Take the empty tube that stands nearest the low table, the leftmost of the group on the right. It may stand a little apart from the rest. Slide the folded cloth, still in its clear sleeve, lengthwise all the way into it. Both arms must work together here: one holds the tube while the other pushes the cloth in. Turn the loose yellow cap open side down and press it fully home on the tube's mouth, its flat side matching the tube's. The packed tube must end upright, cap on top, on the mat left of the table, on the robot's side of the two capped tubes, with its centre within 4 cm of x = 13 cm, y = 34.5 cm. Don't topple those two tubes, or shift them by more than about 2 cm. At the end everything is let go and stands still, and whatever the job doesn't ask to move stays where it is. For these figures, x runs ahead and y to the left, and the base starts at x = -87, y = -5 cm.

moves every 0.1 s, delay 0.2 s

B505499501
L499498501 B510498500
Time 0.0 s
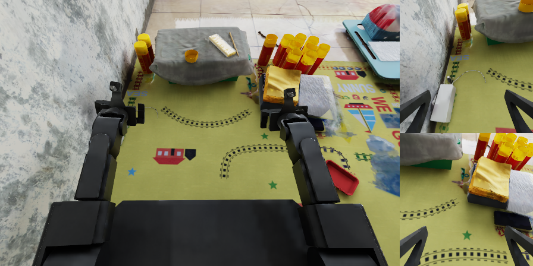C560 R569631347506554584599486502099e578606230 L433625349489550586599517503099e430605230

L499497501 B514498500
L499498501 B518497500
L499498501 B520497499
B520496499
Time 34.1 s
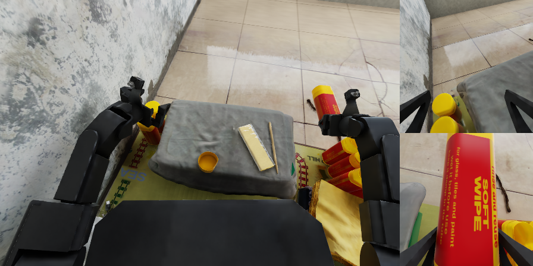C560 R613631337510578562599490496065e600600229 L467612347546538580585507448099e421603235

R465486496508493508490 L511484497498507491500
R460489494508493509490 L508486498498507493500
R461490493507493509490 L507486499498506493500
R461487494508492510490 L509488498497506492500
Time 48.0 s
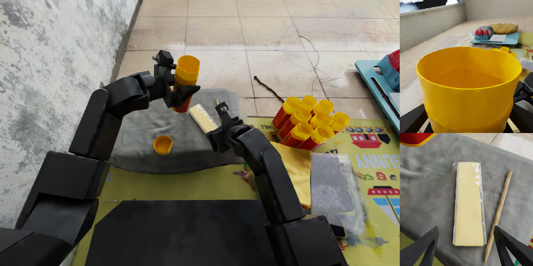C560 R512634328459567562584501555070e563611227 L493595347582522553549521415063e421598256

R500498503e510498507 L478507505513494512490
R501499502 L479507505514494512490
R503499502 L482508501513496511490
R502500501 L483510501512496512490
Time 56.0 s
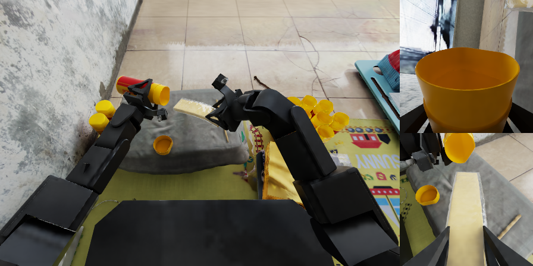C560 R507611330432564536548501588040e583602252 L461615359539502592512599493063e413598245

R502495500501496499490 L508496498
R501496499 L506495498
R502497500 L504495499
R501498499 L502494500
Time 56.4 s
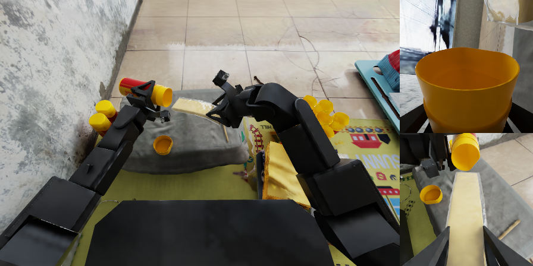C560 R507609330431564533544500590040e585601255 L463616358539502592512599492063e414599245

R501498499 L502494500
R501498499 L502494500
R501498499 L502494500
R501498500 L501495500
L501497500
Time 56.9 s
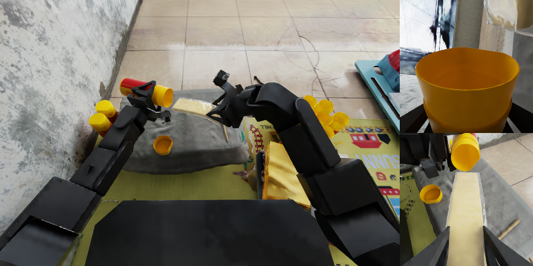C560 R507609330431564533543500590040e585601255 L463615358539502592512599493063e414599244

L500498500
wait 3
R500499500500500501490
R499498500501500503490
R500499500502500505490
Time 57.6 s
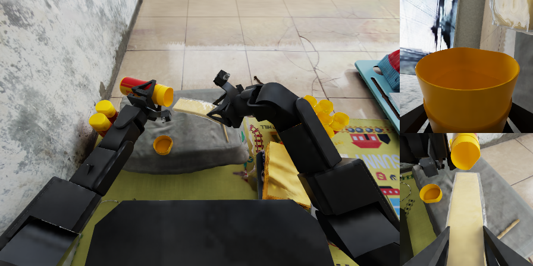C560 R507609330431564533543500590040e586600255 L464615358539501592512599493063e414599244

R500501499502500506490
R502503498502501508490
R502504499503502509490
R503509496502502508490
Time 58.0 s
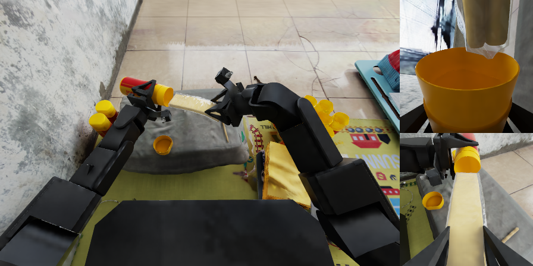C560 R505605331423554535541499591040e586601254 L464615358539501592512599493063e414599244

R502510495501501507490
R503508497500501504490
R504508497499501502490
R503507497
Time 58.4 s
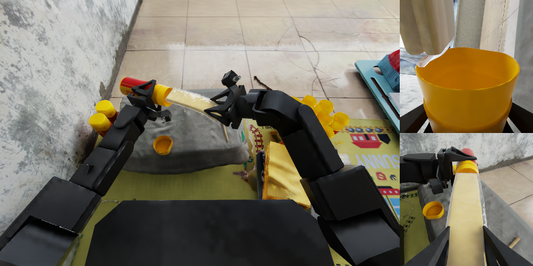C560 R505605331418544538542499591040e586602251 L464615358539501592512599494063e414599244

R503509497
R503508497
R503508497
R501505497
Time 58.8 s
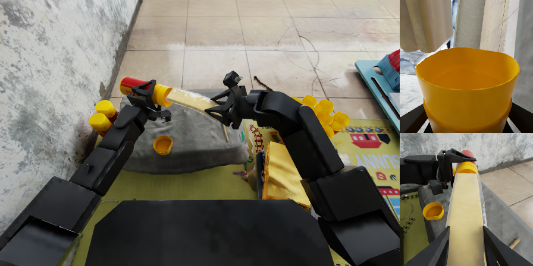C560 R506606330418543538542500591040e587602251 L464615358539501592512599494063e414599244

R501503499
hold
hold
hold
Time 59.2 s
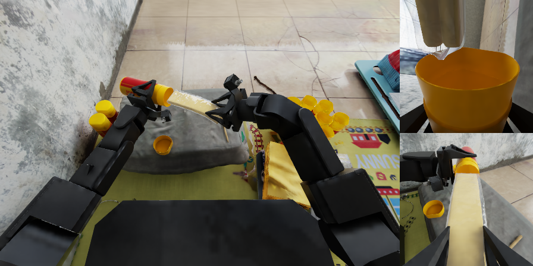C560 R506607330418544538542500591040e587602250 L464615358539501592512599494063e414599244

hold
R499500500
R499500501
R496501503
R493501504
R489500506
R484498507
R477497507499499500490
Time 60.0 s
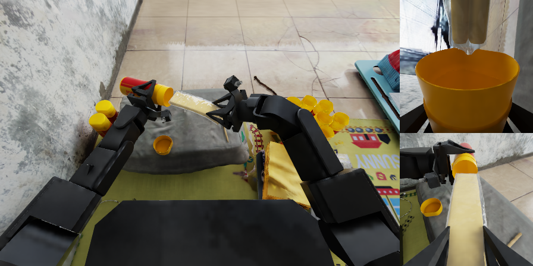C560 R507610331420545539544500590040e586602250 L464615358539501592512599494063e414599244

R473494510499499498490
R471491515499499495490
R468492516498499494490
R460489518498498494490 L504500499
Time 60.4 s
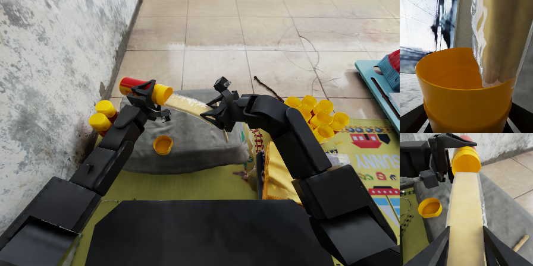C560 R500614333424554536544502590040e579602256 L462614359538501593512599494063e414599244

R458487517498498493490 L505501499
R474490512499499496490
R479493509499499496490 L499499501
R481498510497500494490 L500499501
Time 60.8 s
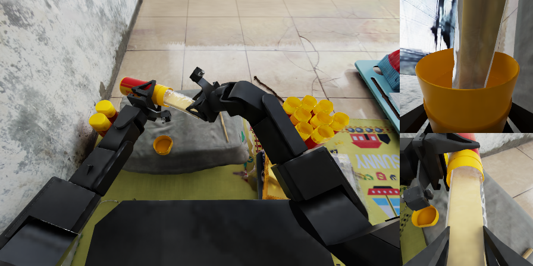C560 R489612338428560534543501590040e571601263 L463615358539501592512599493063e414599244

R474492511498499495490
R480488509
R485491507500499498490
R487496507499499497490
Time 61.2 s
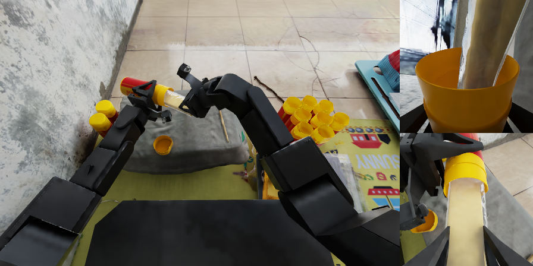C560 R484613340433567532544501590040e566599268 L464615358539501592512599493063e414599244

R484493507500499498490
R484490507501499498490e494489517
R486491506500499498490e496489517
R489492506500498497490
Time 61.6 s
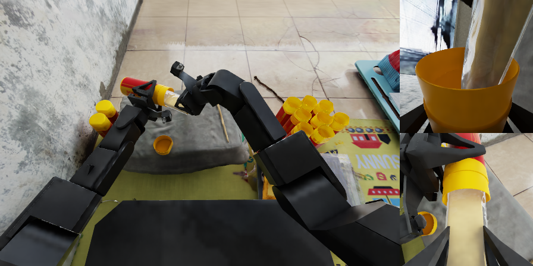C560 R481614342436571530544502590040e564597272 L464615358539501592512599493063e414599244

R490493507500499498490
R490493506
R491491505
R493490504
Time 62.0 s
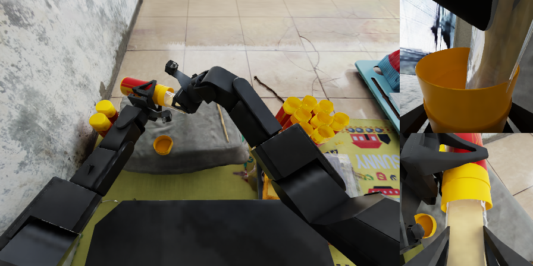C560 R480615343438573529544501590040e563596274 L464615358539501592512599493063e414599244

R494491503
R494491503
R494490503
R494492503
R496495501
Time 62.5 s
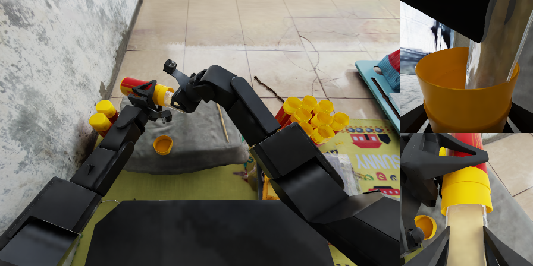C560 R479614344438573529543501590040e562595275 L464615358539501592512599493063e414599244

R498498500
hold
hold
R499499499500500500517
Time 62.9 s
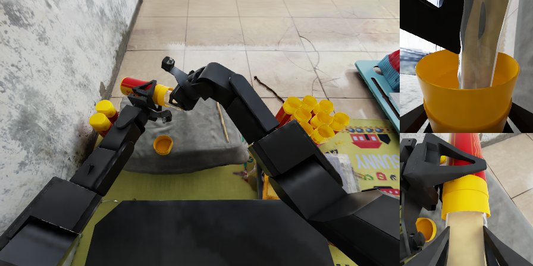C560 R478613344438573529543501590040e562595276 L464615358539501592512599493063e414599244

R499499500500500500517
R499499500500500500514
hold
hold
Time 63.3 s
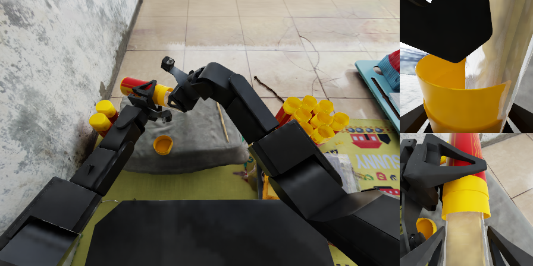C560 R478612344438573529543501590055e561595276 L464615358539501592512599493063e414599244

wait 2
R503499498
R506498497501500502500
R513498493502500505500
R521497490503501507500
